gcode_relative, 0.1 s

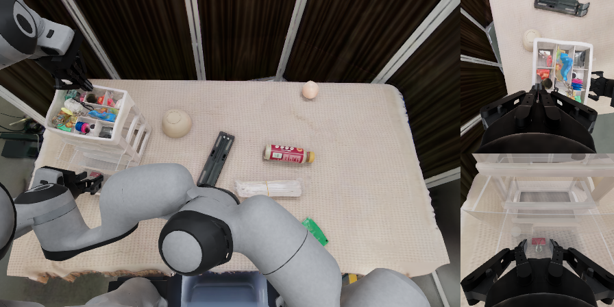R 382 442 29, 60 -14 -79, -21 -98 1, 51. L 588 379 255, 1 -13 -99, -98 19 -3, 1. Camera 141 -28 843, 37 -1 -93, -2 -100 0

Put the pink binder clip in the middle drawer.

T1 G91 G1 X0.0 Y0.0 Z0.0 A0.0 B0.0 C0.0 S51.3
T2 G91 G1 X0.0 Y0.0 Z0.0 A0.0 B0.0 C0.0 S0.0
